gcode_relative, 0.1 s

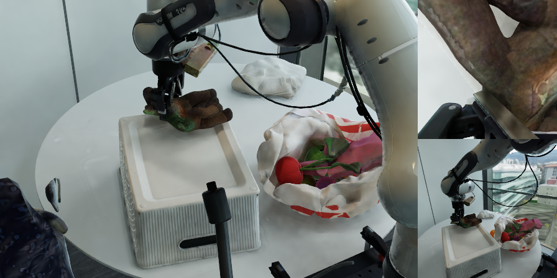R 710 154 187, 1 0 -100, -68 73 -1, 59. Camera -501 641 1017, 73 -36 -57, -44 -90 0

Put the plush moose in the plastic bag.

G91 G1 X-1.5 Y-1.3 Z11.9 A0.0 B0.0 C0.0 S18.8
